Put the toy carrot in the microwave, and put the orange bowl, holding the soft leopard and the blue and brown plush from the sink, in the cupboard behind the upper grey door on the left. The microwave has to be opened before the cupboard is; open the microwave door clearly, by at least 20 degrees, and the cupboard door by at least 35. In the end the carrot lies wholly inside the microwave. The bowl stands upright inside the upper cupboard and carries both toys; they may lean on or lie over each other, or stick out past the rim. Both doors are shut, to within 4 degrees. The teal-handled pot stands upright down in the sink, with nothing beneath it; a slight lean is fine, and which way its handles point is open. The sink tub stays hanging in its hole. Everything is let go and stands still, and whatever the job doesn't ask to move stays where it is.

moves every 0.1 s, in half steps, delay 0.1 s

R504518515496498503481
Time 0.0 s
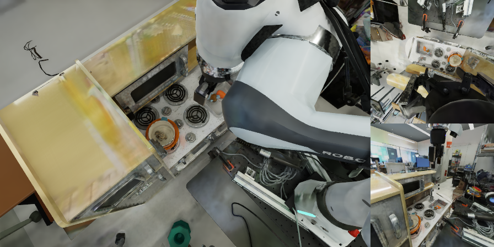C570 R517617321508597524445524420088e608521242

R511536533492496503481
R516560548489494506484
R517576556483492507494
R514578552483492507500
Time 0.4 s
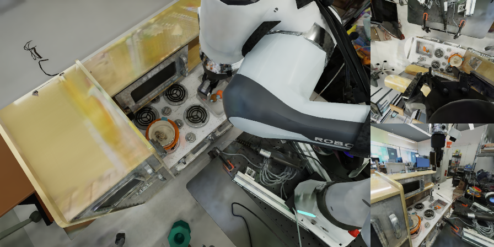C570 R519623326507598520446521418069e606521246

R512580551483492509500
R510580549483492511500
R510576547483490511500
R513578546485490510500
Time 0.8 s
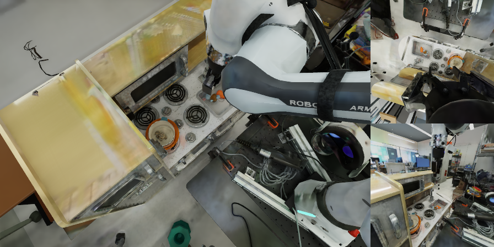C570 R522635334504599511448512415069e602522254

R514580548487490510500
R512576547489492510500
R514578548489492510500
R514580548490492512500
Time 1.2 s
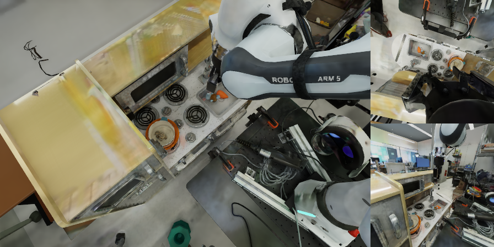C570 R525646339500600506451505413069e598523261

R512576551492492511500
R512578553494492511500
R511580555494492511500
R509576553494492511500
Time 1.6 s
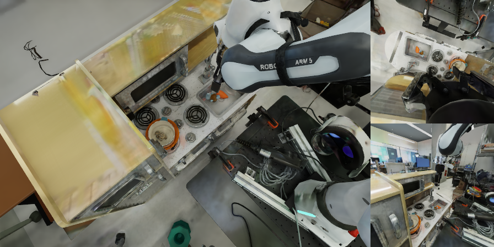C570 R529659346495600500454498411069e593527271

R511578555496492511500
R511580557498492511500
R511578555497492509500
R510580553498492511500
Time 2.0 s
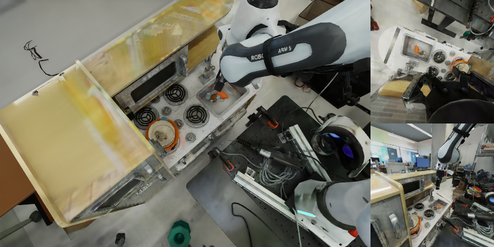C570 R532669351492600497457494410069e590531279

R509582553500494510500
R506580552500494510500
R506584552502494512500
R506584552502494512500
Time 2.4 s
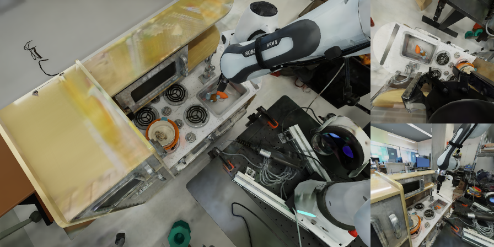C570 R535682357489599495459491409069e588537289

R506582550502494512500
R506584550502494512500
R506586550504494514500
R504584548504494514500
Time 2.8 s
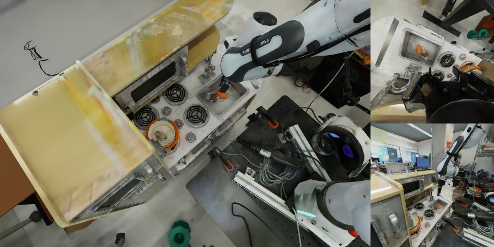C570 R539695363484599495462489408069e588546300

R505586546506494513500
R504588548506494513500
R503586546506496511500
R501588544508496513500
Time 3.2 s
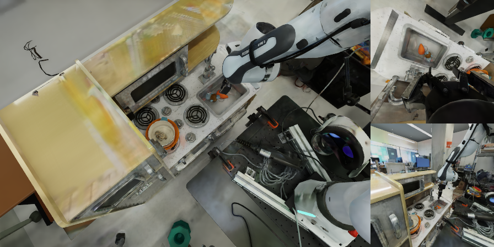C570 R541707367481598496465489407069e590554308

R499592545510496513500
R499588543510496513500
R496582539510496513500
R494572535510496511500
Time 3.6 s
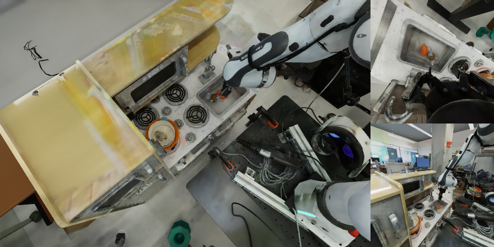C570 R543720371476597498467490406069e593565316

R491558532510496511500
R490546528509498509500
R490536526509498507500
R492526524507496505500
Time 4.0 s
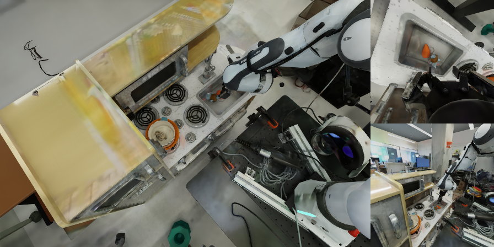C570 R543729374472596501467492406069e596575321

R491520522507496505500
R493518519507496505500
R495518517507496505500
R497520517507496503500
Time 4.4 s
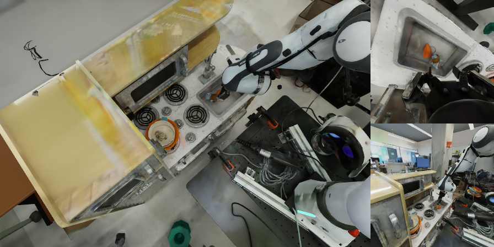C570 R543732375471596502468492406069e597579323

R497520517507496503500
R494514515507496503500
R494508515507498503500
R496502513507498503500
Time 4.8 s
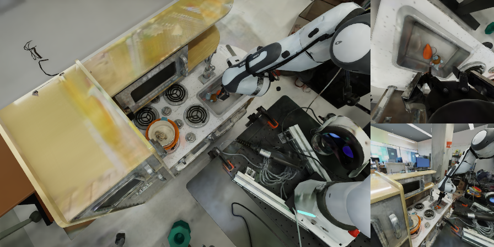C570 R543735375470595503468493406069e597581324

R496500513507496503500
R496498511504496501500
R498498511
R497500509
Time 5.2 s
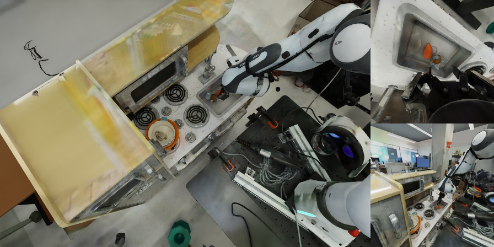C570 R542735376470595503468493405069e598582324

R499500506
hold
hold
hold
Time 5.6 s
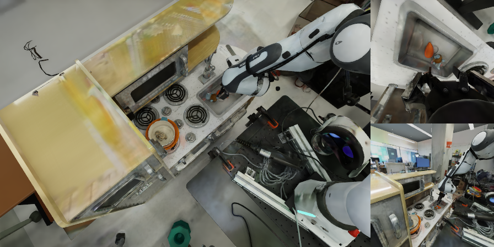C570 R542735377470595504469494405069e598583324

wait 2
R494520501
R490540502
R484566503
R479584505
R475590508
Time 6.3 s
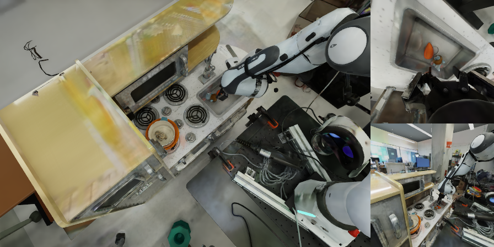C570 R541739377469595503469493405069e598587325

R473588510
R480572513
R484558515
R490544514
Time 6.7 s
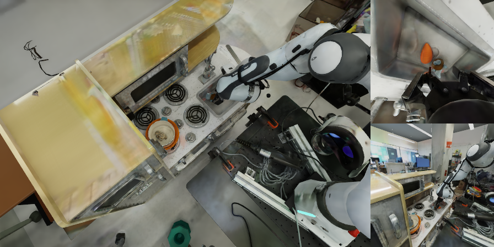C570 R537752377468595503469493405069e596599326

R494536513
R498526511
R501516508
R503510506
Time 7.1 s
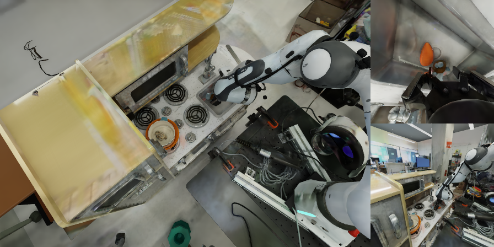C570 R536756378468594504469493405069e594603326

R503506506
R505504503
R505504503
R502502502501500496460
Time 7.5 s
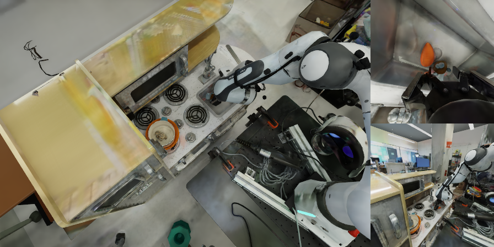C570 R536756378468595504470494405069e594604326

R502500500500502498460
R500500500500502498460
R502498500498502500460
R502498500500502500460
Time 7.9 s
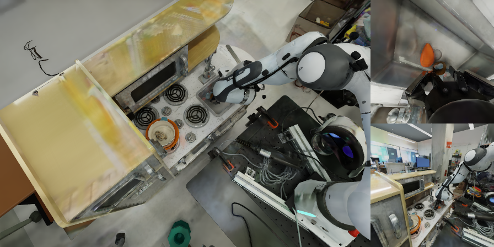C570 R536756378469595505470495405047e593604325

R504498497498500500460
R504500497498500500460
R502498498500500500460
R502498498
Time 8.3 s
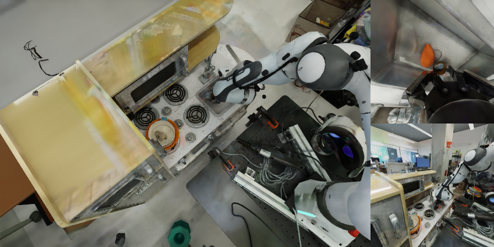C570 R536756379469595505469495405045e593603325

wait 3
R510478496
R515458496
R523432494
R529408491
R530394487
R529390481
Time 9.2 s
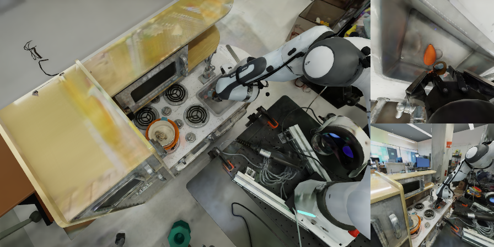C570 R539750380470595505469496405045e595598326

R523402478
R518418475
R510444474
R502464477
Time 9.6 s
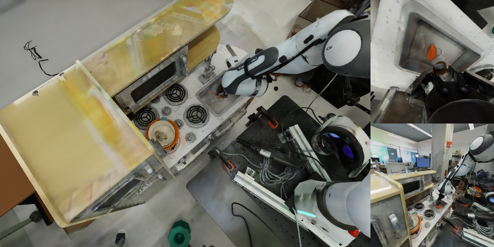C570 R544738380470595506469496405045e598587325

R497478480
R494484485
R492484487
R491484491
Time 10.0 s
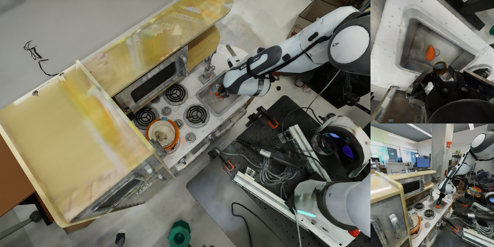C570 R544737378471595505469495405045e599584324

R493484495
R497488496
R500494498
hold
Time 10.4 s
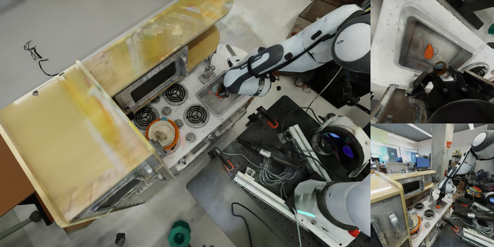C570 R543735377469595505469495405045e600583324

hold
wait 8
R489484492
R477464481502502500490
R460452464
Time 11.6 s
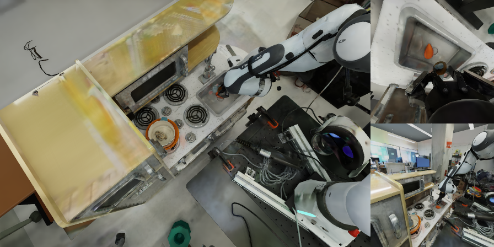C570 R543734377469595505469495405045e600582324

R449444447
R450446443
R447452437
R449458433
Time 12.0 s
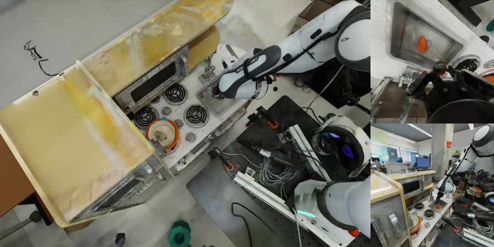C570 R533727370468595506470496405045e595576321

R451464437498502498490
R449470433
R447472434
R451476437
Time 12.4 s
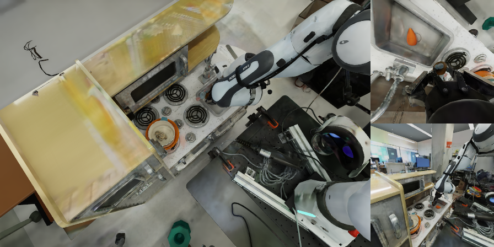C570 R525724362468595505471495404045e589573319

R449486435497504496490
R447492432497504496490
R452498439497506496490
R468518454499506496490
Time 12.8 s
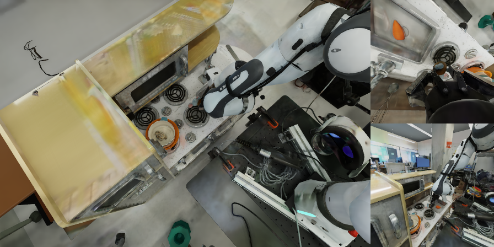C570 R514723350468595504472494404045e582571315

R483534472499506496490
R498546488501506496490
R506542499499506496490
R505544507500506498490
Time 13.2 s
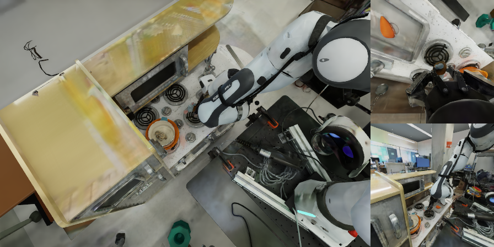C570 R511726344468595503472494404045e578573314

R500542512502506498490
R498542514
R496540515
R496536515
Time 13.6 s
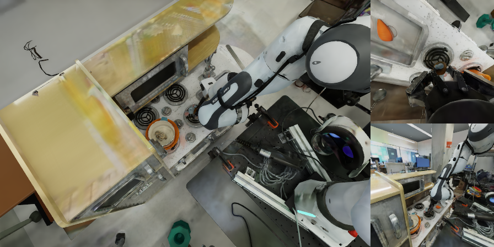C570 R512730344469595503471494405045e577576315

R496534515
R496534515
R496536513
R498532512
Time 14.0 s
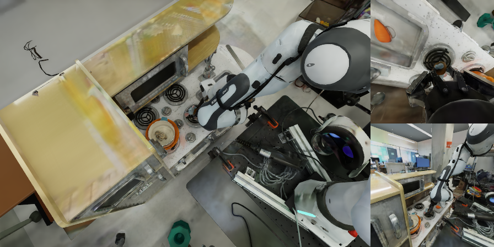C570 R511732344469595503470494405045e577578316

R498526512
R498520512
R498516514
R498516512
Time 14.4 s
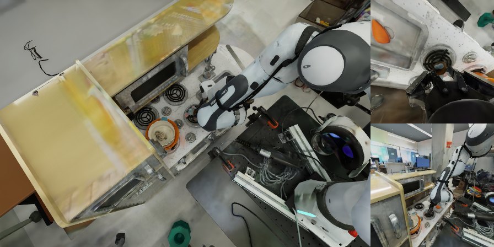C570 R511734345469595504469494405045e576580316

R498514511502500498524
R499512506500500498524
R500506502500502500524
R500502500498502500517
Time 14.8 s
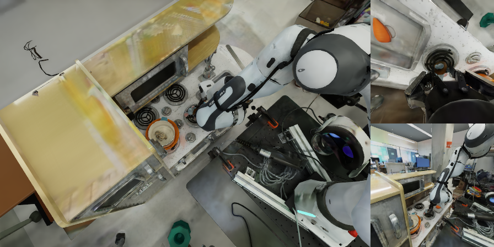C570 R511735346469595505470495405057e575581316

R502500500498502500508
hold
hold
R502498498
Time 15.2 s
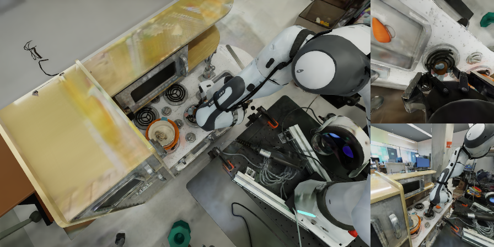C570 R511736346469595505469495405069e575582316

R502498498
R502496498
R502496498
R502496498
R500496498
R499496496
